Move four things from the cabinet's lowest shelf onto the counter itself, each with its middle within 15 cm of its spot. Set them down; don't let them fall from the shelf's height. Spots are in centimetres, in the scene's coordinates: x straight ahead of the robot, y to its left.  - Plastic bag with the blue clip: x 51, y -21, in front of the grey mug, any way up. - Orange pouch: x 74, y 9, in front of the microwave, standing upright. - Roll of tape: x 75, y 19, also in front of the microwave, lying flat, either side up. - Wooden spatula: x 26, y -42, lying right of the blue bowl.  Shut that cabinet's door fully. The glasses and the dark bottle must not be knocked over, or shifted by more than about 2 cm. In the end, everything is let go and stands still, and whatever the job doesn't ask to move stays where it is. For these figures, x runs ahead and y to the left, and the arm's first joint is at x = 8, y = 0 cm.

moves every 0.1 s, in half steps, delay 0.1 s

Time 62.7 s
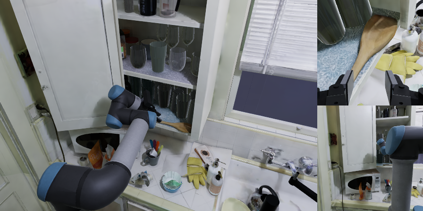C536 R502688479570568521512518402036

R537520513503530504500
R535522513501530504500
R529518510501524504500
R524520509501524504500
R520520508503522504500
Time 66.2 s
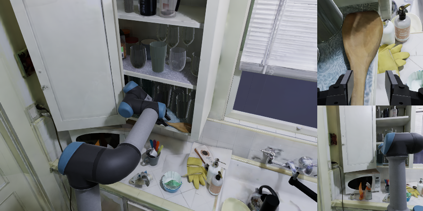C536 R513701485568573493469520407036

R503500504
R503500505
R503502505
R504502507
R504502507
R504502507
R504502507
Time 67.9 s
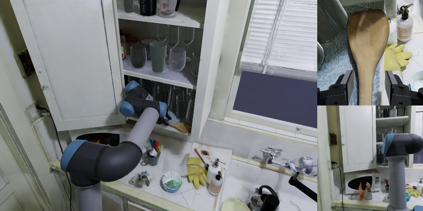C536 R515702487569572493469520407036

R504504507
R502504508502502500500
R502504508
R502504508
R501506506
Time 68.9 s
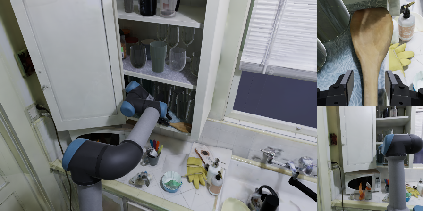C536 R516703489569572493468521408036

R500510500
R500510500
R500512500
R500512500
R500512500
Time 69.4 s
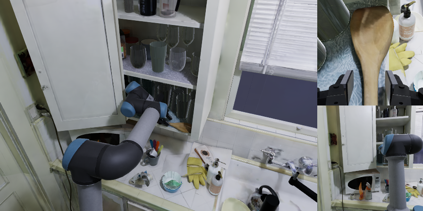C536 R516704489569572493468521408036

R500512500
R500512498
R500512498
R500512498
R498512498
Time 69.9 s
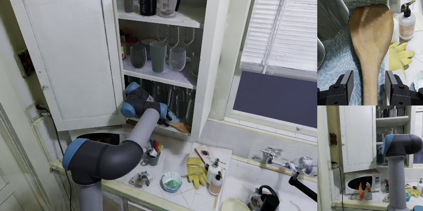C536 R516705489569572493468521408036

R498512500
R498510500
R498510500
R498512500
R498510498
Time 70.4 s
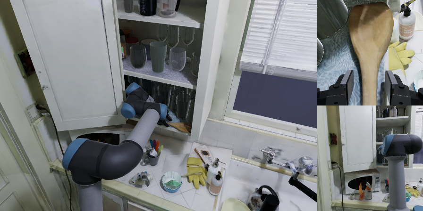C536 R516706489569572493468521408036

R498512498
R498512498
R498512500
R500500500
hold
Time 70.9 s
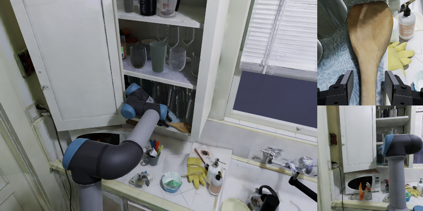C536 R516707489569572493468521408036

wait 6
R500500500500500500464
R500500500500500500464
R500500500500500500464
hold
R495496495500500500479
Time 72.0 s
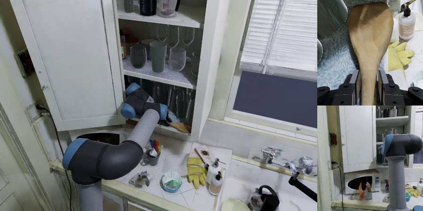C536 R516706489569572493468521408020

R495496495500500500482
R495496495500500500482
R495496495502500500482
R497496496
R497496496
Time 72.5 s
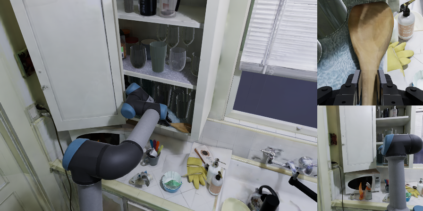C536 R516706489569572492468521408018

R497496496
R498496498
R493488495
R488478492498500500490
R472464473
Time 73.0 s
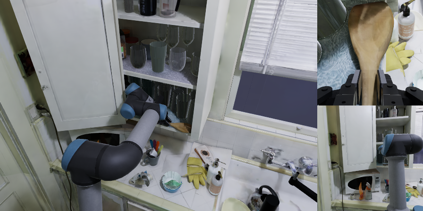C536 R515705488569572493468522408018

R460450455
R449434431
R442420410
R445412393
R448408380
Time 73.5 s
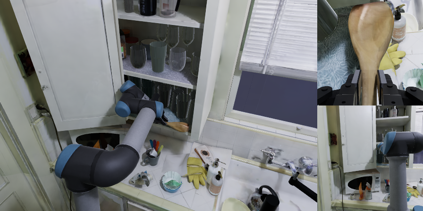C536 R509698481568573493468521408018

R454406375
R457406372
R464418387
R469430402
R480452433
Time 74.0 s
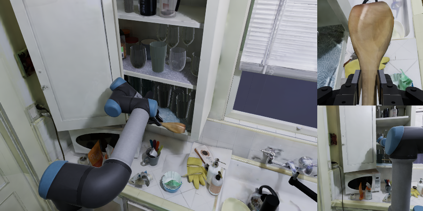C536 R502684463568573493468521408018

R489470457
R495484477
R498492490
R501498496
hold
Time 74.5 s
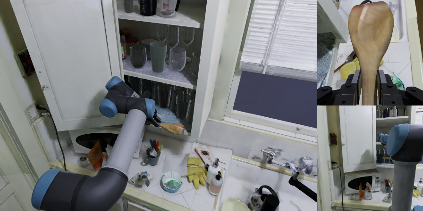C536 R500679456568573493468521408018

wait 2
R504504501
R513516503
R526536507500500502490
R543560509
R561586510499500506490
R577610506499500506490
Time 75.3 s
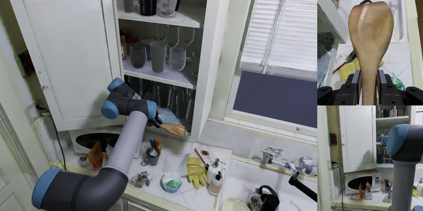C536 R502682456568573493468521408018

R594632501499502506490
R607652492501502506490
R616668480501502506490
R621680465501502506490
R622688446
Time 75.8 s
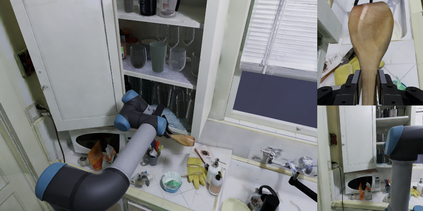C536 R516701456566575492467520408018

R620692428
R612690411
R603686395
R590676381502498500490
R575664372
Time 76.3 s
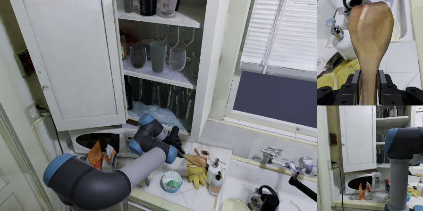C536 R534729445565576492466520408018

R560650365502498498490
R543634364
R528618368499498496490
R515600376499498494490
R505584389499498494490
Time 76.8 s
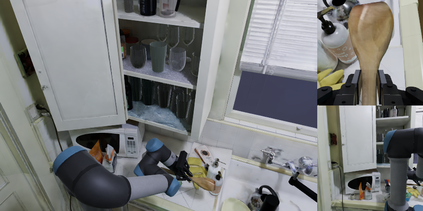C536 R543750426566575493467521408018

R500568402499498494490
R496552421
R494538442
R495524464
R496516480
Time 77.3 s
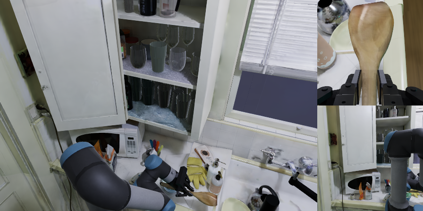C536 R543760412568573493468521408018

R498510490
R499506496
R500504498
hold
hold
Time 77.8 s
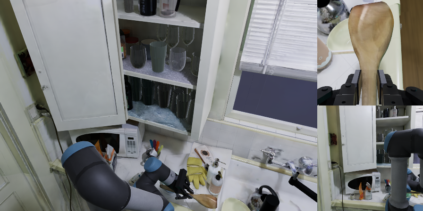C536 R543761410568573493468521408018

R502514502498498500490
R503524505498496500490
R506534509498494500490
R506542511500492500490
R506536509500494500490
R506536509500492500490
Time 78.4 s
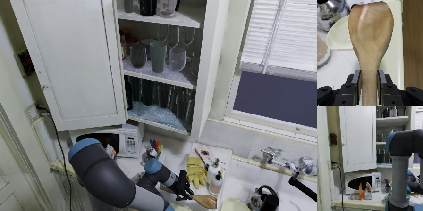C536 R543765411568573494470520407018

R506538509500492500490
R506540511500492500490
R506544511500492500490
R506540511500492500490
R506540511500492500490
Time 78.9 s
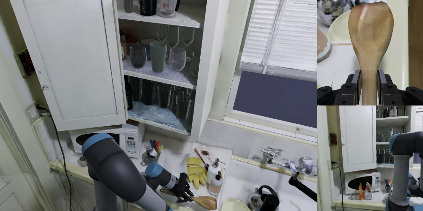C536 R544771412568573497474521406018

R506542511500492500490
R506544511500492500490
R506546511500492500490
R506540511500492500490
R506540511500492500490
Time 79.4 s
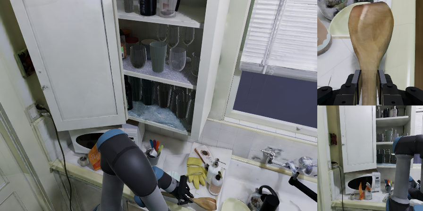C536 R545777414568573500478521405018

R506542511500492500490
R506544511500492500490
R506546511500492500490
R506540511500492500490
R506542511500492498490
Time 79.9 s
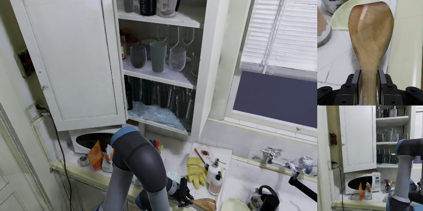C536 R546784415568573503482521404018

R506542511500492498490
R507544513500492498490
R509544514500492500490
R509538512500492500490
R508536511502494500490
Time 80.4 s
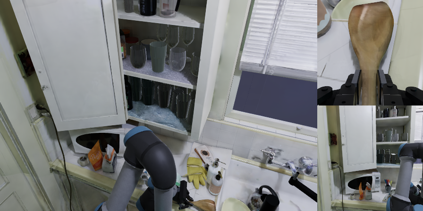C536 R547790417568573506486520403018

R508534509
R506524507502496500516
R505516505500498500516
R503508505500498500516
R503504504500500500516
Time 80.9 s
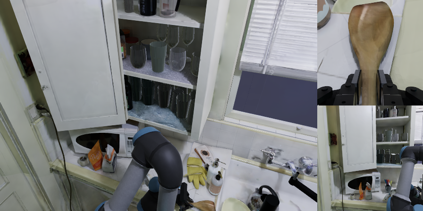C536 R547795418568573508489521403022

R503500504500500498509
R503500504
R503498504
hold
hold
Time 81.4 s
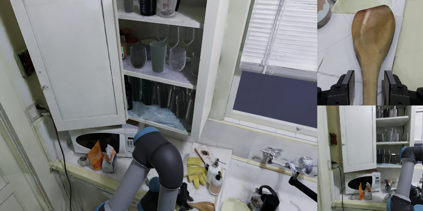C536 R547795418568573507489520403034

hold
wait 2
R491468498
R483436497
R463402500495498497500
R446380503491496496500
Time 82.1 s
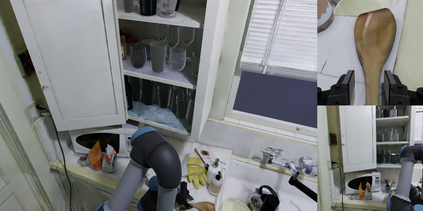C536 R547792418569572507489520403034

R418374511480490490494
R395376518470486484494
R373378526461482478489
R394408520465484481489
R385408526463482479495
